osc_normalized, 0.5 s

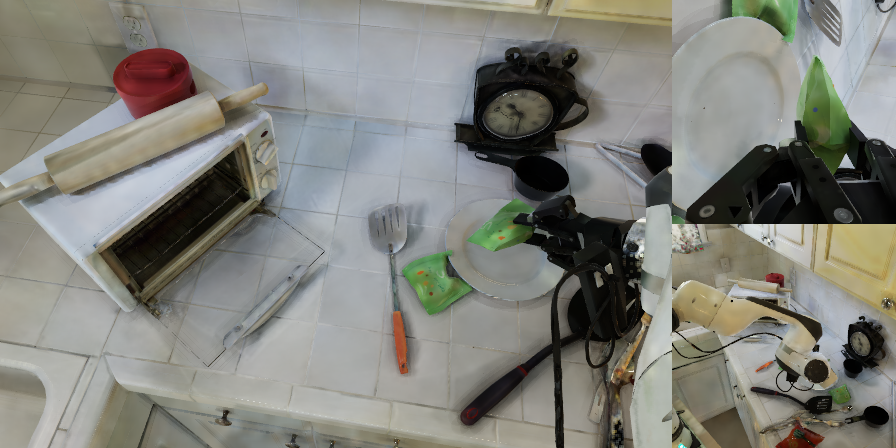R 576 -289 123, 67 43 -61, 49 35 80, 33. Camera 212 84 786, 54 -10 -84, -19 -98 -1

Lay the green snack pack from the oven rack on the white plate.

[-0.010, -0.069, -0.227, 0.009, -0.001, -0.002, 0.23]
